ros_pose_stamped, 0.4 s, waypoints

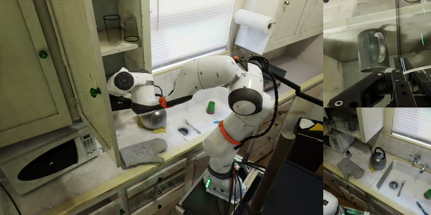R 560 200 490, 74 -30 -61, 46 88 12, 9. Camera -250 738 1105, 52 -60 -61, -76 -66 0
pose: {position: {x: 0.5597, y: 0.1997, z: 0.4896}, orientation: {x: 0.238, y: 0.864, z: -0.050, w: 0.441}}
gripper: {position: 0.0092}

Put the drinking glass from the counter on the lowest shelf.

pose: {position: {x: 0.5648, y: 0.2042, z: 0.5229}, orientation: {x: 0.240, y: 0.869, z: -0.054, w: 0.431}}
gripper: {position: 0.0000}
